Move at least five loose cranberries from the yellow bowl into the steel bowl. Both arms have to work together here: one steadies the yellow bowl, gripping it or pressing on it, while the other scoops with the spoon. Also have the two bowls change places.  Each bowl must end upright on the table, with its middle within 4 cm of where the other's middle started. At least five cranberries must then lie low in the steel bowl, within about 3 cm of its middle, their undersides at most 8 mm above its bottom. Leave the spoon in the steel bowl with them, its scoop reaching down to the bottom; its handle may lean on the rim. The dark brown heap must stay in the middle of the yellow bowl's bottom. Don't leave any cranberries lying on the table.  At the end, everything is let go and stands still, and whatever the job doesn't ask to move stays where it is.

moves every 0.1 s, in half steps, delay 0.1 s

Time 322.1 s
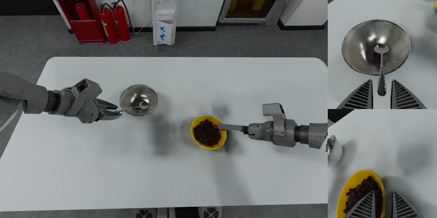C561 R562652314433566535574563524028e635588210 L451643325544584532557502418034e405550216

R536444514 L475434487
R533442513 L475434487
R526454511 L481448491
R518468509 L486464494
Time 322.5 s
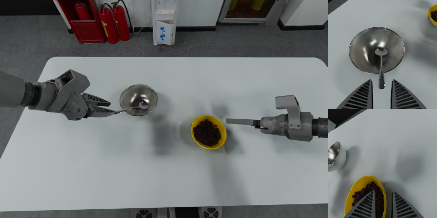C561 R568643316433566535574563524028e637584212 L448631322544584532557502418034e403545213

R508482504e513482500 L492482496
R503490503e510486497 L496494499
R503496503
R501496502
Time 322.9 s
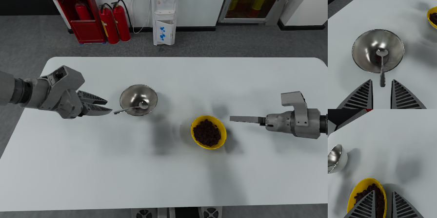C561 R570640317433566535574563524028e639581212 L446628321544584533557502418034e402543211

hold
hold
hold
hold
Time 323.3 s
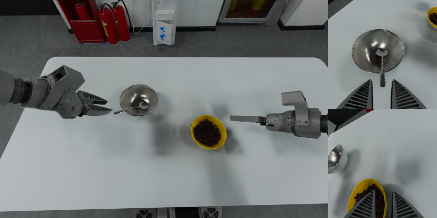C561 R570640317433565535574563524028e639581212 L446628321544584533557502418034e402543211

hold
hold
hold
hold
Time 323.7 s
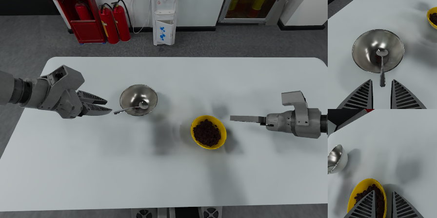C561 R570640317433565535574563524028e639581212 L446628321544584533557502418034e402543211

hold
hold
hold
hold
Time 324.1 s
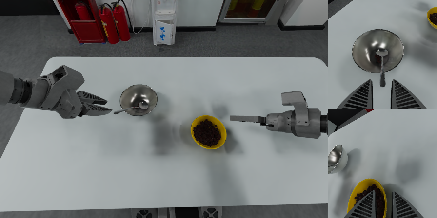C561 R570640317433565535574563524028e639581212 L446628321544584533557502418034e402543211

done
